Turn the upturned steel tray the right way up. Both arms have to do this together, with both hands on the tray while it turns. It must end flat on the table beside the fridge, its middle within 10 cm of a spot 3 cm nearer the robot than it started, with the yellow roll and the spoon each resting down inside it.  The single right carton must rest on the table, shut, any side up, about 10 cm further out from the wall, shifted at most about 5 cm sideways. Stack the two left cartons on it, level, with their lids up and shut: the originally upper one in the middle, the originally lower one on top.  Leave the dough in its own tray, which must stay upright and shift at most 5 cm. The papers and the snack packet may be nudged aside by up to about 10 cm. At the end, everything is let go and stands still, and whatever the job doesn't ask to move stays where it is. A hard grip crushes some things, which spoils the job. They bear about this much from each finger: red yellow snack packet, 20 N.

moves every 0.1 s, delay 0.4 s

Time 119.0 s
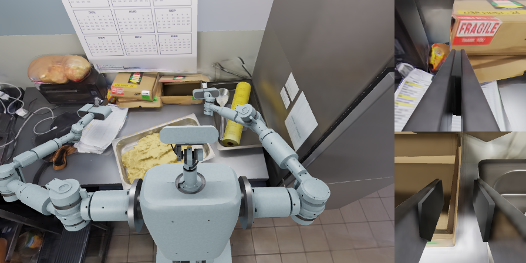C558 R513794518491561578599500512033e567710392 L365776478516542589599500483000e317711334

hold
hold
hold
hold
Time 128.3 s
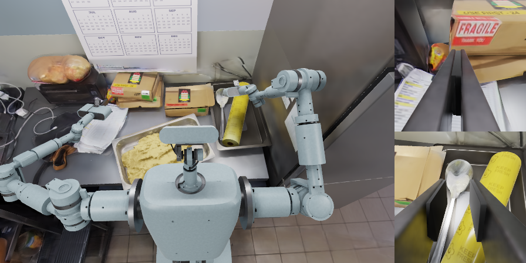C558 R554758481487576563598500519024e593632382 L365776478516542589599500483000e317711335

L507507538e519507533
L512506556500499501500e530510546
L513501545e526507537
L509499519e512502516
L502499504
hold
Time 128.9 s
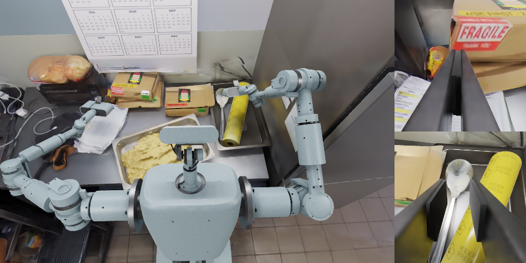C558 R554758481487576563598500519024e593632382 L366778488515542589599500484000e321712341

hold
hold
L500500501500500500540
L501500502500500500540
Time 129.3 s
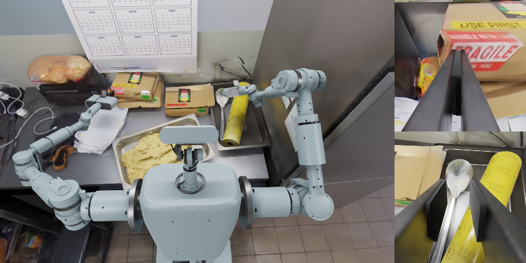C558 R554758481487576563598500519024e593632382 L370778496515542589599500483000e327714350

L501500502500500500535
L500500502500500500515
L500500502
L500500503
L500500503
L501500503
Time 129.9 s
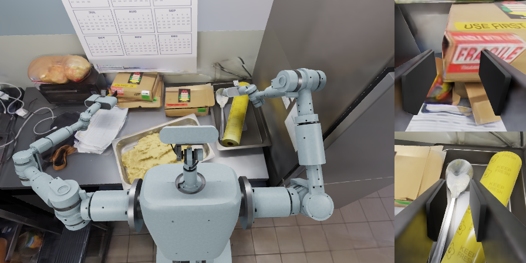C558 R554758481487576563598500519024e593632382 L369778497514542589599500484048e327714350

L501500502
L500500502
L500500503
L501500503
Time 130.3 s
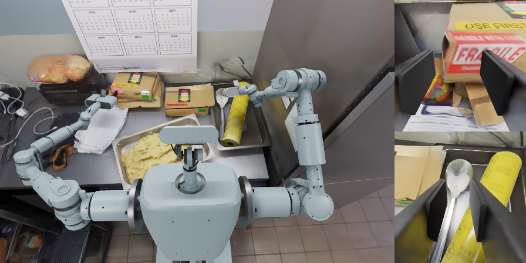C558 R554758481487576563598500519024e593632382 L369778498514542589599500484049e327714351

L501500502
L500500502
L500500500
L500500500
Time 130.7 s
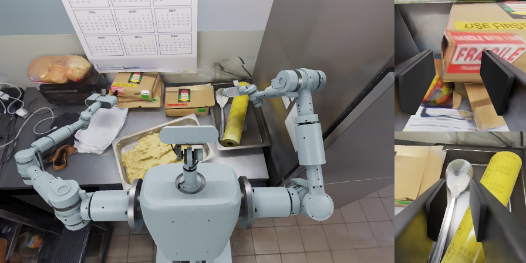C558 R554758481487576563598500519024e593632382 L369778499514542589599501484049e328714352

hold
L500500499
L500499499
hold
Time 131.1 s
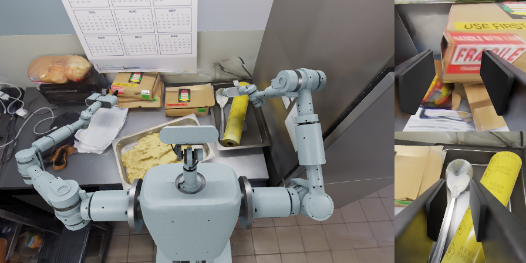C558 R554758481487576563598500519024e593632382 L369778499515543589599500484049e328714352

L499498500
L500497501
L500494502
L500492501
L500490501
L500489501
L500487502
L500486502
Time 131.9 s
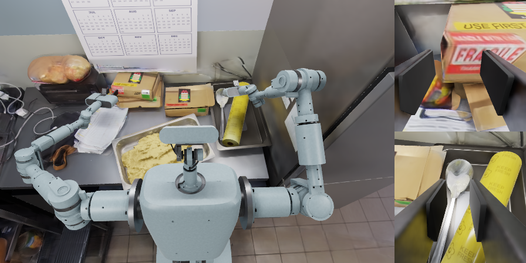C558 R554758481487576563598500519024e593632382 L370777499515543589599501483049e328712353

L499493499
L498500496
L499506497
L500509500
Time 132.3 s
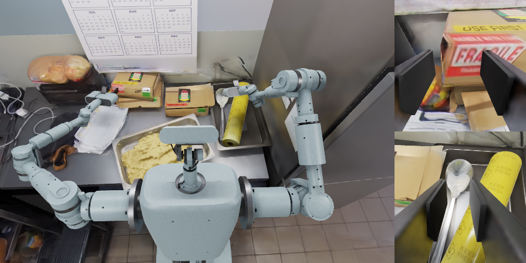C558 R554758481487576563598500519024e593632382 L371773500516543589598500482050e327709353

L501506504
L501501507
L501499505
L501493502496500500500
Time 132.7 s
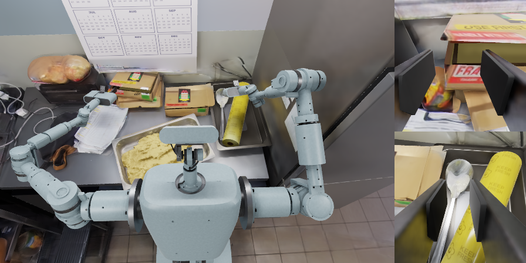C558 R554758481487576563598500519024e593632382 L369773499514542590599501484050e327709353

L500486501492500501500
L498480504490500503500
L499477506488500503500
L499483505494501503500
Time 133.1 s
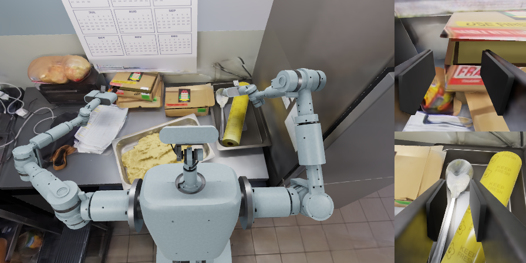C558 R554758481487576563598500519024e593632382 L370774501514545588599499484050e329703356

L500488505
hold
hold
hold
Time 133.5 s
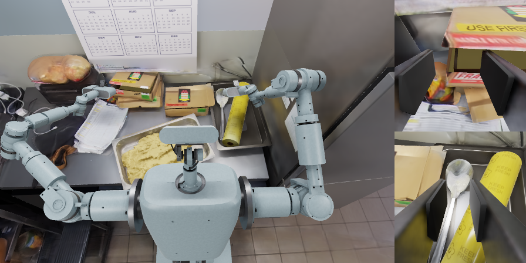C558 R554758481487576563598500519024e593632382 L370765503514557581599500483050e333681365

L499505503499500500500e504501504
L496517511497500500500e514505514
L495527520495500501500e525510523
L497528524495501502500e532512527
L501521522496502501500e531512524
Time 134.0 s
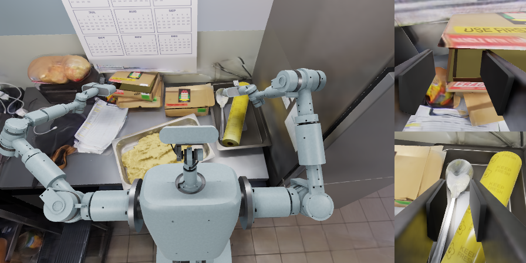C558 R554758481487576563598500519024e593632382 L370766503514557581599500483050e336679367

L503513515e522509515
L502505506e509504506
hold
hold
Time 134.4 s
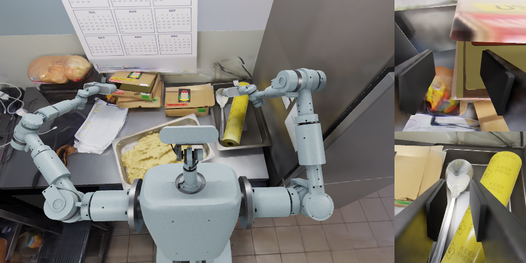C558 R554758481487576563598500519024e593632382 L368777512514563576598499482050e344683375

hold
hold
L500500500499500501460
L500500500499500501460
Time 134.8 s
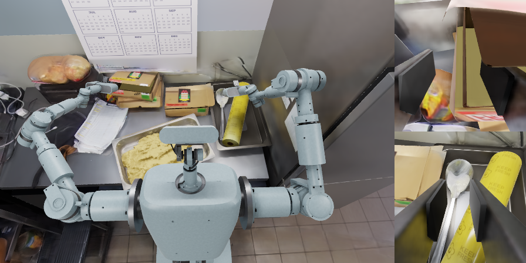C558 R554758481487576563598500519024e593632382 L368778514514564576598500482050e349685378

L500499501500500500467
L500500500500500500485
hold
hold
hold
